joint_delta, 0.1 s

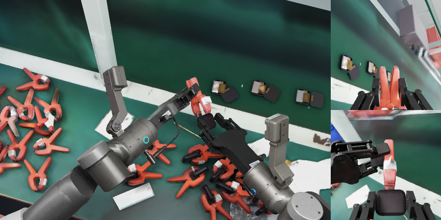R joints 47 52 -79 -109 82 -3 -5, 456 3 142, 61 76 -22, 66 -64 -40, 40. L joints -7 27 28 -117 -93 3 36, 507 62 160, 86 -42 -29, 4 -52 86, 23. Camera 111 3 1049, 35 10 -93, 28 -96 0

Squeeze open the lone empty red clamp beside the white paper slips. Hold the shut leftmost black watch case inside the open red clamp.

R500500500500500500500484 L517495515486518486502481
